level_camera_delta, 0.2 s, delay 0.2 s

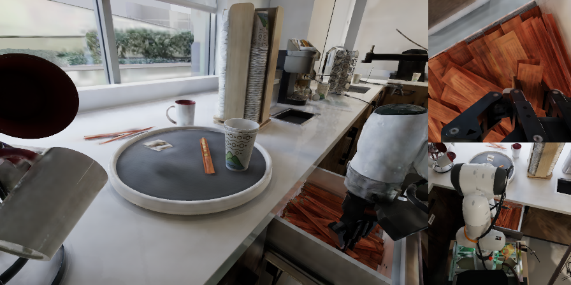R 331 424 351, 0 100 0, -94 0 -34, 22. Camera 515, 2 41 91, 100 -4 0

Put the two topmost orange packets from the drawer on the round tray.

R499499497500500500492
